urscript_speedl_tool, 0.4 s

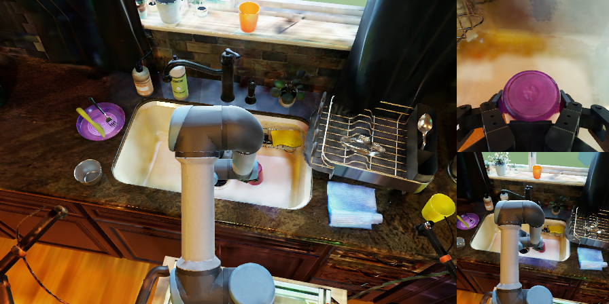R 115 1279 730, 78 62 -6, -8 0 -100, 63. Camera 1118, 0 84 54, 100 0 0

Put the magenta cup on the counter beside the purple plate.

speedl(in_tool([0.123, 0.022, -0.221, 0.00, -0.19, -0.15]), a=5)
rq_move(185)
